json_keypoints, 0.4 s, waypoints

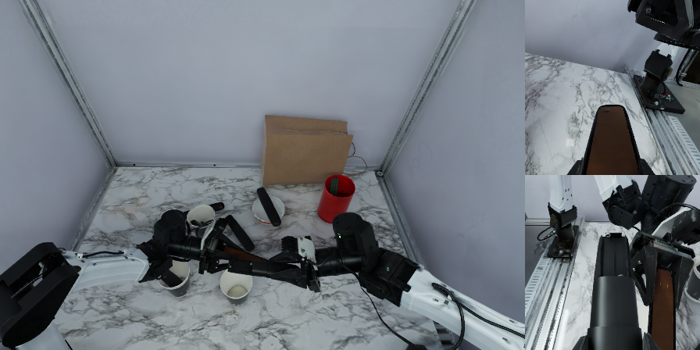R 176 -74 271, 1 95 -33, 100 -1 3, 34. L 243 15 189, -15 -98 -12, -95 11 29, 35. Camera -88 -29 853, 68 -2 -73, -1 -100 2
{"right": {"points": [174.3, -187.2, 310.3, 149.2, -73.6, 270.4, 202.7, -74.0, 271.8]}, "left": {"points": [260.8, 133.0, 203.2, 217.0, 18.1, 196.8, 269.2, 12.2, 180.7]}}

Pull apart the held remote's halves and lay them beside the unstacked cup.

{"right": {"points": [81.0, -78.8, 230.5, 70.5, 34.9, 186.0, 119.9, 28.7, 186.3]}, "left": {"points": [301.3, 51.9, 181.8, 240.5, -49.0, 156.7, 254.0, -51.5, 142.2]}}
